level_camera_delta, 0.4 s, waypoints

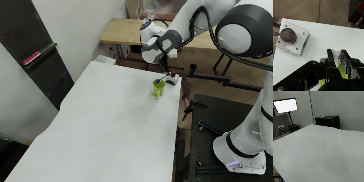R 202 640 659, 47 88 -3, -11 3 -99, 15. Camera 830, 0 78 62, 100 0 0

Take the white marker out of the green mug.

R470473442504526514485
